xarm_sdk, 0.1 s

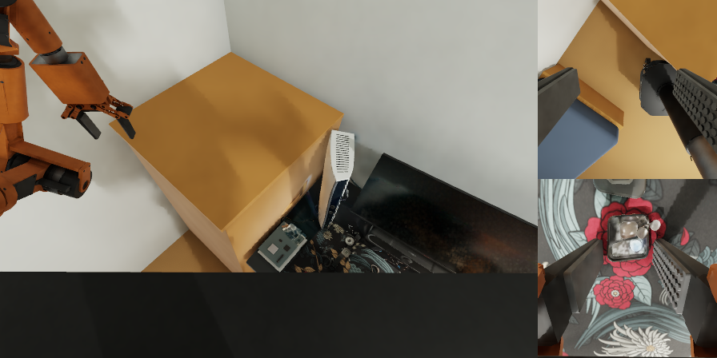R 103 -402 16, 0 0 -100, 72 -69 0, 42. L 459 362 600, -1 -1 -100, 0 -100 1, 73. Base. Camera 56 -1 1039, 54 1 -84, 1 -100 -1
right.set_servo_cartesian([102.7, -402.4, 16.1, 180.0, -0.1, 46.2])
right.set_gripper_position(492)
left.set_servo_cartesian([458.9, 361.6, 599.8, 179.5, 0.6, -0.3])
left.set_gripper_position(850)
base.move(0.0, 0.0, 0.0)

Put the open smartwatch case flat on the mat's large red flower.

right.set_servo_cartesian([102.5, -402.4, 16.2, 180.0, -0.1, 46.3])
right.set_gripper_position(576)
left.set_servo_cartesian([458.9, 361.6, 599.8, 179.5, 0.5, -0.3])
